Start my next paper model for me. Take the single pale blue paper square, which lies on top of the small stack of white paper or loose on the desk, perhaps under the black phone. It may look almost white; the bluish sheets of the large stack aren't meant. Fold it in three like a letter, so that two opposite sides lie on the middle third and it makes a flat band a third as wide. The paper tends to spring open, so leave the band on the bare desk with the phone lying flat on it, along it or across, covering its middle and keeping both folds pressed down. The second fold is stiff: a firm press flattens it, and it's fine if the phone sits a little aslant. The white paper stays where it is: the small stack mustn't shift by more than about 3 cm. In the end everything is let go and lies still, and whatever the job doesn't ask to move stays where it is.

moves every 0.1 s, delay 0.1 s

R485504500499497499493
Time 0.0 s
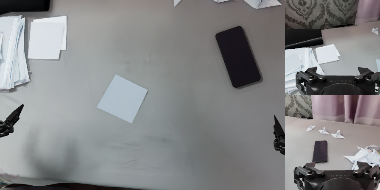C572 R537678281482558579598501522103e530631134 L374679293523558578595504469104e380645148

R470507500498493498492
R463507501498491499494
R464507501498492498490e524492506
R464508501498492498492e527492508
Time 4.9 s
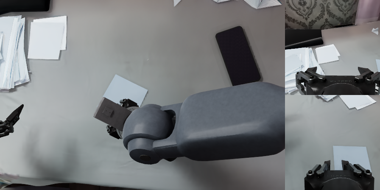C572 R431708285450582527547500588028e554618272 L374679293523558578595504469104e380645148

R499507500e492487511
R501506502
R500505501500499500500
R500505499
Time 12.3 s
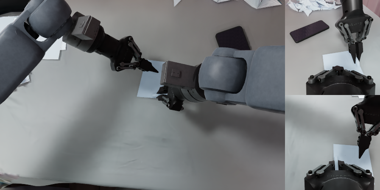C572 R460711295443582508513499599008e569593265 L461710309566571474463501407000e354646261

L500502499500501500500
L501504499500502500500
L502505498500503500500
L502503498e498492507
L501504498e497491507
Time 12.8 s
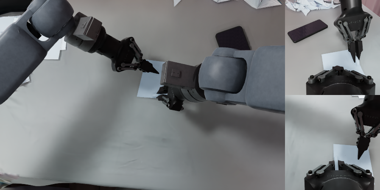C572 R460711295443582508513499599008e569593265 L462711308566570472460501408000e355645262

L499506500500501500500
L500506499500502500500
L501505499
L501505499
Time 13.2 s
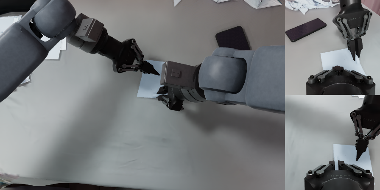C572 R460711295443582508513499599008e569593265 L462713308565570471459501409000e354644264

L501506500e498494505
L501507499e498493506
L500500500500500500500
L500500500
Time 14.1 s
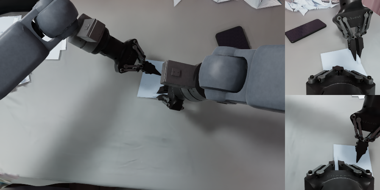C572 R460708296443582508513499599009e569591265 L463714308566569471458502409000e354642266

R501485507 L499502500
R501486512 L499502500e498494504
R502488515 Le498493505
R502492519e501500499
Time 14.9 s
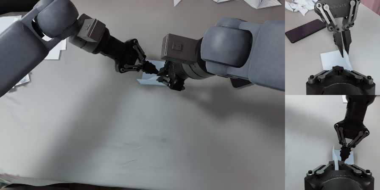C572 R461702306443582507512500599009e569589265 L463714308566569471458502409000e354640267

R502510510
R502511508 L492493508500493501500e489491498
R501510507 L487486516500487502500e481489493
R502508505 L489486513500491502500
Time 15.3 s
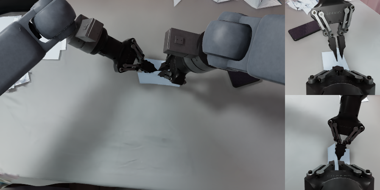C572 R462706309443582508512499599009e567591266 L460713310567570476465501406000e351639265

R501507503 L496484500500492499500
R500508502 L493485493500489499500
R500508502 L491487491500489499500
R500504501 L499490492501495499500
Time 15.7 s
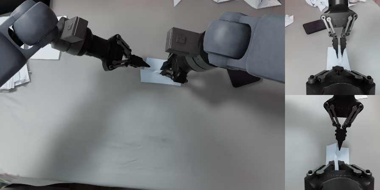C572 R462709311443582508513499599009e566593267 L455708312569571489483501401000e343637259

Re502504498 L504496491501497499500
L505499491500495499500
L504501489499495499500
L504500491500496499500
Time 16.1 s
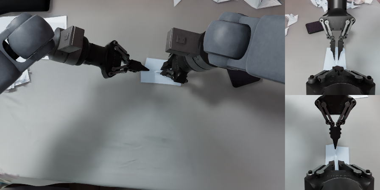C572 R462709311443582508513499599009e566594267 L456708309570571494490501401000e339637254

L503499493500496499500
L503499492500497499500
L504499493500497499500
L504499493500497500500
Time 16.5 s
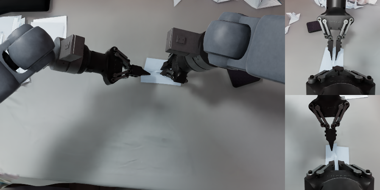C572 R462710311443582508513499599009e566594267 L457709307571571498496502400000e338637251

L502498495
L502497497
L501497500
L501497499
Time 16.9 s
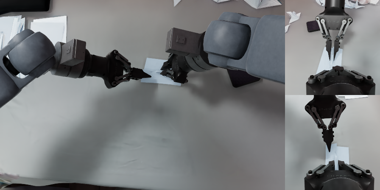C572 R462710311443582508513499599009e566594267 L457709306570571499497502400000e337637250

L502497499
L501498499
hold
hold
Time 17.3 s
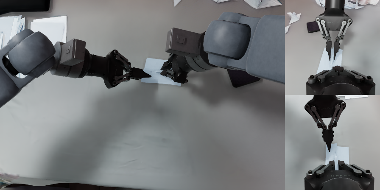C572 R462710311443582508513499599009e566594267 L457708306570571499497502400000e337638248

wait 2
R500501500 L503503499500493499500
R500503500 L506506498500485499500
R500503500 L508509492499483500500
L509506492499484500500
L507506495500484500500
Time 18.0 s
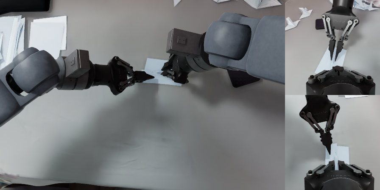C572 R463710311443582508513500599009e566594267 L459711306569571514518501402000e336641243

L506506497500484499500
R499500500500500500514 L505506496500485499500
R499500501500500500511 L503506496500486500500e503508486
R500495507500501500515 L502504496499492500500e499500498
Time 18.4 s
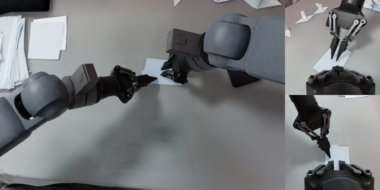C572 R462710311443582507512500599016e566594267 L460713307564570531541502409000e337646235

R501491512500502500509 L501503495
R501490512500502500506 L499503497
R501496511 L499503498
R501501509 L499503498e495491509
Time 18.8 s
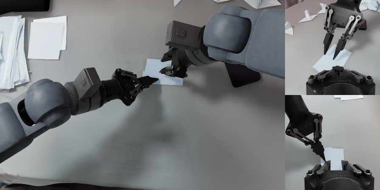C572 R463708315444582508515500599027e566593268 L461713306563570533545502411000e337646235

R501502509 L499503498e494489511
R500502506 L499503499
R500502506 L499503499
R500502505 L499503499
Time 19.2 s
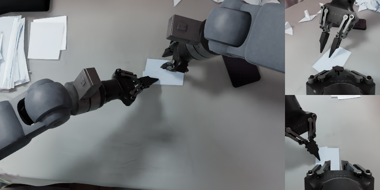C572 R463709318444582509515500599027e565594269 L461713306563570533545502411000e336644237

R501502505e500506499 L499502499e495489510
R500502504e500506499 L499502499e495488512
R501501503 L499502499
L499502499
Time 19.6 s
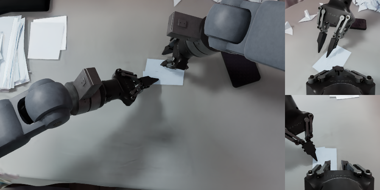C572 R463709319443582509515500599027e564595269 L461714306563570533545502411000e335642239

L499502499
L499502499
L499502499
L499502499
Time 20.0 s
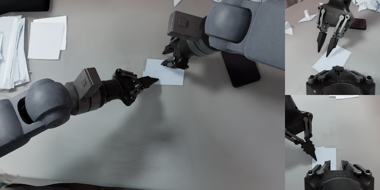C572 R463709320443582509515500599027e564595269 L461714306563570533545502411000e335642239

L499502499
L499502499
L499502499
L499502499
L499502499
L499502499
L499502499
L499502499
L499502499
L499502499
L499502499
L499502499
L499502499
L499502499
L499502499
L499502499
L499502499
R501502499500498500500 L499502499
R502505498500495500500 L499502499
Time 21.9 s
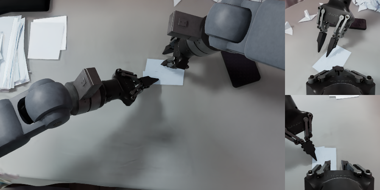C572 R463710320443582508514500599027e564595269 L461714306563570533545502411000e335642239

R502505499500495500500 L499502499
R502505500 L499502499
R501506500 L499502499
R500507498 L499502499
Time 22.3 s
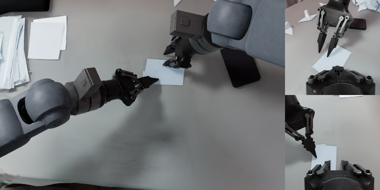C572 R464711320443582506509500600027e563596270 L461714306563570533545502411000e335642239

R499507498 L499502499
R500500500 L499502499
R500500500 L499502499
L499502499
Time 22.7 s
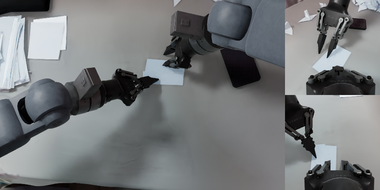C572 R464712320443582506509500600027e563596270 L461714306563570533545502411000e335642239

L499502499
R500499499500500500495 L499502499
R500498499500500500495 L499502499
R500498500500500500474 L499502499
R500499500500500500476 L499502499
R500500501500500500487 L499502499
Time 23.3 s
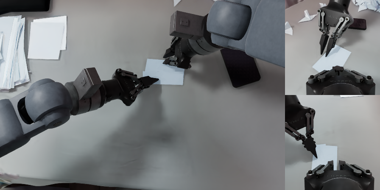C572 R464711319443582505509500600009e563596270 L461713306563570533545502411000e335642239

R501500503501501500492 L499502499
R501499503501501500492 L499502499
R501499502501500500492 L499502499
R501500502 L499502499
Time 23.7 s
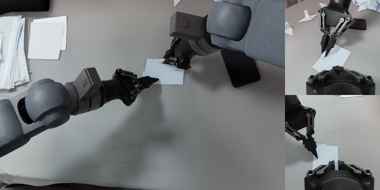C572 R464711319443582505509500600009e563596270 L461713306563570533545502411000e335642239

R501500502 L499502499
L499502499
L499502499
L499502499
L499502499
L499502499
L499502499
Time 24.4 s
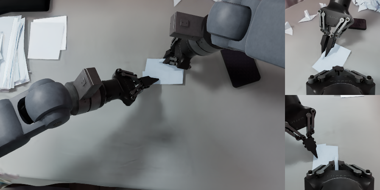C572 R464711319443582505509500600009e563596270 L461713306563570533545502411000e335642239

L499502499
R500492500500501500505 L499503499500500500505
R500485500 L499503499
R499483495 L498503499
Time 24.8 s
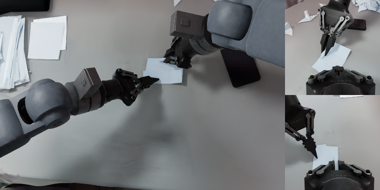C572 R464709320443582506510499600009e564594269 L462713306563570533545502411000e335641240

R498484490 L498503498e496490509
R497487485 L498503499e496488511
R495489481 L497503499
R495493478 L497503499
